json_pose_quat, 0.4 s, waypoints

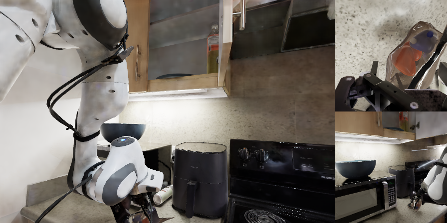R 537 -10 63, 50 -1 -87, 49 83 27, 88. Camera -30 -301 413, 93 37 7, 37 -93 3
{"arm": {"position": [0.537, -0.010, 0.063], "rotation": [0.246, 0.286, 0.923, 0.072], "gripper": 0.088}}

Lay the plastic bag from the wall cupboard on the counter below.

{"arm": {"position": [0.513, -0.011, 0.109], "rotation": [0.249, 0.288, 0.922, 0.071]}}
